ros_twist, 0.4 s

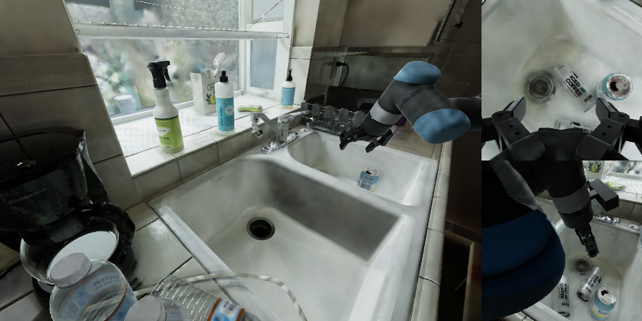R 479 -231 49, 33 -27 -91, -76 -64 -8, 85. Camera 341 493 370, 60 -61 -51, -72 -70 -1

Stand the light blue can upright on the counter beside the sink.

twist: {linear: {x: -0.112, y: -0.172, z: -0.141}, angular: {x: 0.32, y: 0.40, z: -0.27}}
gripper: {position: 0.085}
